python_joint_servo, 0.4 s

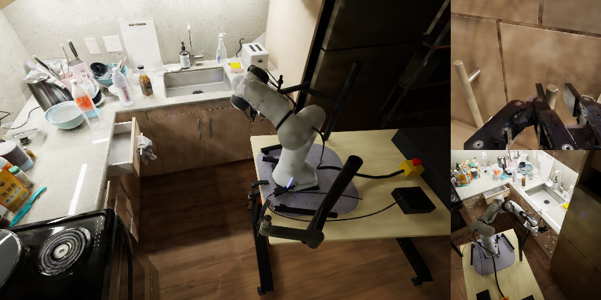R joints -46 77 -46 -92 -157 150 -59, 767 -26 -86, 92 -18 -36, 37 6 93, 29. Camera -673 349 881, 70 -4 -72, -5 -100 0
arm.servo_j([-0.796, 1.346, -0.801, -1.611, -2.743, 2.619, -1.027])
arm.gripper.move(0.029)

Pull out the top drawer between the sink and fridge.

arm.servo_j([-0.797, 1.354, -0.801, -1.602, -2.743, 2.630, -1.026])
